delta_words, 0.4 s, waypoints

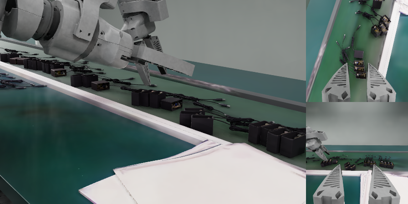R 20 120 702, 70 36 61, 66 0 -75, 119. L 6 210 1059, 29 95 6, -55 22 -81, 73. Camera 303, 0 26 96, 100 0 0

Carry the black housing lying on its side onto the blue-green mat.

L right 29 down 2 near 11 tipaway 1 cw 5 tipleft 4 close 1
